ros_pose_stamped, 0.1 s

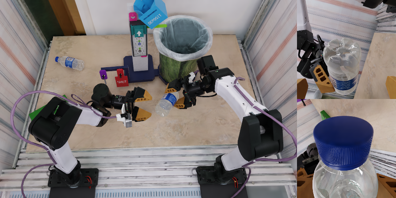R 269 -98 201, -2 84 -54, -49 -48 -73, 56. L 226 -9 209, -19 -98 3, -26 2 -96, 85. Camera -168 -5 967, 49 0 -87, -2 -100 -1
right_pose: {position: {x: 0.2692, y: -0.0981, z: 0.2007}, orientation: {x: -0.851, y: 0.216, z: 0.128, w: 0.461}}
right_gripper: {position: 0.0555}
left_pose: {position: {x: 0.2264, y: -0.0094, z: 0.2088}, orientation: {x: 0.025, y: -0.697, z: 0.698, w: 0.162}}
left_gripper: {position: 0.0849}

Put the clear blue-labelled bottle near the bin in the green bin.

right_pose: {position: {x: 0.2682, y: -0.0989, z: 0.1988}, orientation: {x: -0.852, y: 0.218, z: 0.129, w: 0.458}}
right_gripper: {position: 0.0495}
left_pose: {position: {x: 0.2230, y: -0.0201, z: 0.2144}, orientation: {x: 0.015, y: -0.684, z: 0.712, w: 0.156}}
left_gripper: {position: 0.0853}
